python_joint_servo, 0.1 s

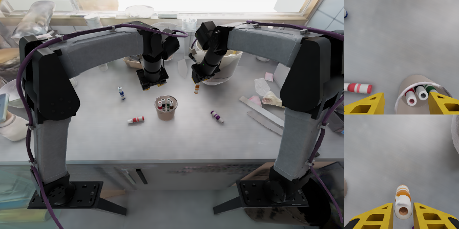R joints 26 117 104 -55 0 -1, 428 -128 141, 33 16 -93, 45 -89 1, 15. L joints -42 122 116 -71 -19 -63, 377 72 152, 37 11 -92, 39 -92 4, 38. Camera -87 -1 546, 62 -1 -79, -1 -100 1
right.servo_j([0.457, 2.034, 1.807, -0.968, 0.004, -0.009])
right.gripper.move(0.015)
left.servo_j([-0.733, 2.133, 2.017, -1.244, -0.333, -1.107])
left.gripper.move(0.038)

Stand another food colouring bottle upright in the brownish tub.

right.servo_j([0.554, 2.005, 1.990, -1.173, -0.003, -0.013])
right.gripper.move(0.000)
left.servo_j([-0.579, 2.100, 2.024, -1.329, -0.341, -1.128])
left.gripper.move(0.055)
